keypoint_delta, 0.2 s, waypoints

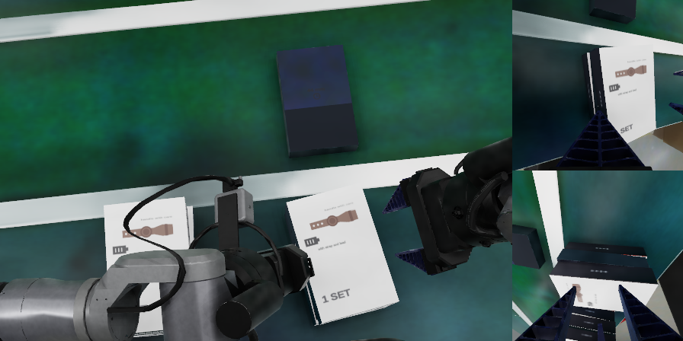R 188 946 182, -32 95 5, 27 14 -95, 58. L 40 947 140, 35 87 34, 90 -41 13, 0. Camera 1079, 0 96 27, 100 0 0

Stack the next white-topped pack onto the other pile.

R500500498502501495499500504 L502499499500500498500500498
